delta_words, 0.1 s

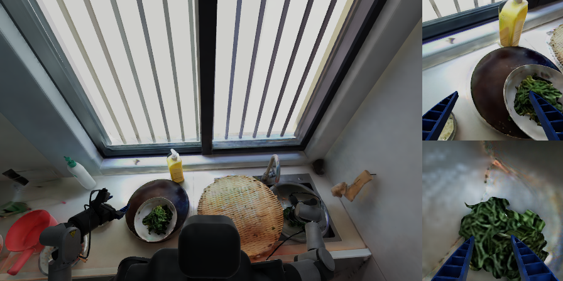R 534 1218 506, 9 92 38, 96 -19 23, 53. L -438 899 432, 31 58 75, 92 0 -38, 102. Camera 1367, 1 73 69, 100 -1 0

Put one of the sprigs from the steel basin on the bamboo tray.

R right 1 down 5 away 2 tipaway 0 close 1
